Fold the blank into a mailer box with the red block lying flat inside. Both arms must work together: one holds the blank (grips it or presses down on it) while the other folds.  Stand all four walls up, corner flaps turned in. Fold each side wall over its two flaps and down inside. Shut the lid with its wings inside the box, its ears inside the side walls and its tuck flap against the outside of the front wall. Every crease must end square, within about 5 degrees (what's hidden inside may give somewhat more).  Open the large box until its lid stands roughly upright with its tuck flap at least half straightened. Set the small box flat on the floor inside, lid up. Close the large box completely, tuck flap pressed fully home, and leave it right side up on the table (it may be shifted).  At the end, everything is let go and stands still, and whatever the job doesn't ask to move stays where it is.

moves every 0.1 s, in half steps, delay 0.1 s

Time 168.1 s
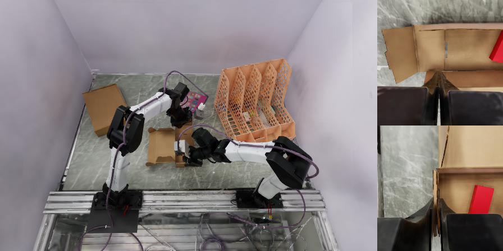C558 R504724334428569498498500600007 L501720380540591498501497400000

L514516498
L513516494
L510516493
L505514496
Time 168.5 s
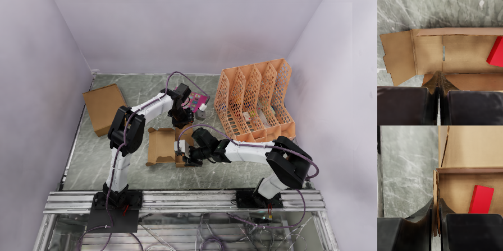C558 R504724334428569498498500600007 L503721379540592498501497400000

L503510501
L502506506
L502506506
L502506506
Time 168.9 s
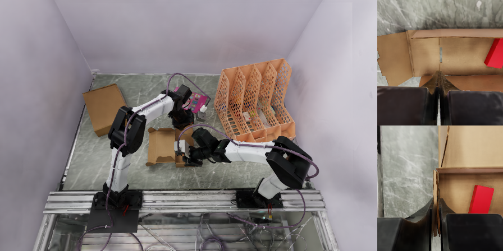C558 R504724334428569498498500600007 L503721378540592497502496400000

L502506506
L501504504
L503504501
L502504499
